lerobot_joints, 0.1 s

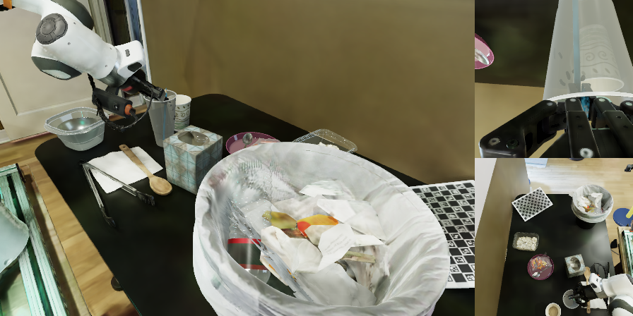R joints -57 -70 111 -141 149 152 -75, 478 263 163, 73 19 -66, -26 97 -1, 6. Camera 126 -487 498, 55 62 -56, 76 -64 5
{"j1.pos": -57.4, "j2.pos": -70.1, "j3.pos": 111.0, "j4.pos": -141.5, "j5.pos": 148.8, "j6.pos": 152.2, "j7.pos": -74.7, "grip.pos": 7}

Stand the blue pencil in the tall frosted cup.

{"j1.pos": -56.4, "j2.pos": -70.9, "j3.pos": 110.4, "j4.pos": -140.8, "j5.pos": 149.8, "j6.pos": 152.9, "j7.pos": -74.2, "grip.pos": 0}
